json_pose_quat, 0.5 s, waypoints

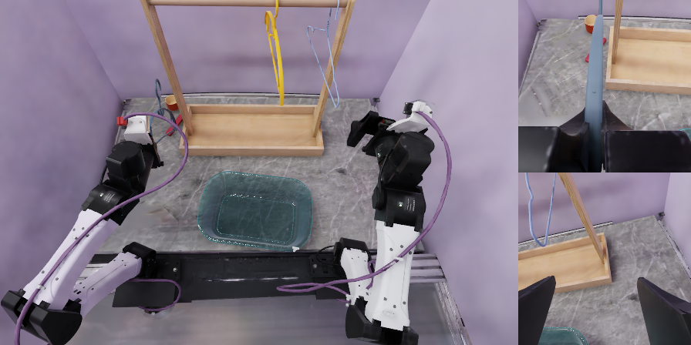R 253 -331 393, 99 -10 -11, -13 -97 -22, 87. L 292 255 288, 97 4 -24, 4 -100 -2, 6. Camera -195 -33 940, 51 -2 -86, -3 -100 1
{"right": {"position": [0.253, -0.331, 0.393], "rotation": [0.041, -0.734, 0.123, -0.666], "gripper": 0.087}, "left": {"position": [0.292, 0.255, 0.288], "rotation": [0.020, -0.786, -0.011, -0.618], "gripper": 0.006}}

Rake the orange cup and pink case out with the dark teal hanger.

{"right": {"position": [0.253, -0.331, 0.394]}, "left": {"position": [0.244, 0.219, 0.350], "rotation": [0.053, -0.773, -0.066, -0.628], "gripper": 0.000}}
